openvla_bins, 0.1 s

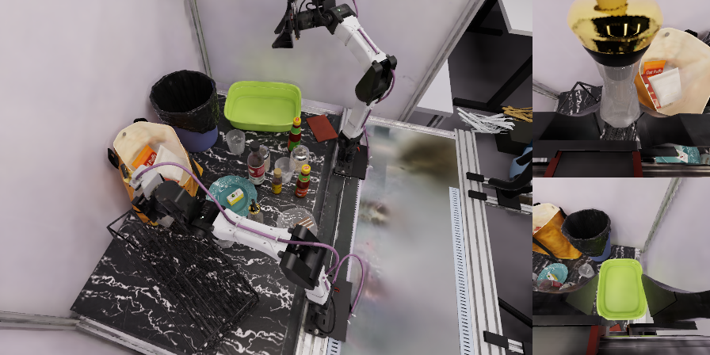R 37 -522 977, -96 5 28, 11 -85 52, 86. L -344 61 767, -87 -26 43, 46 -76 47, 52. Camera 972, 0 -52 -86

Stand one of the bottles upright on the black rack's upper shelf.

128 128 128 128 128 128 255 128 129 130 129 127 129 34
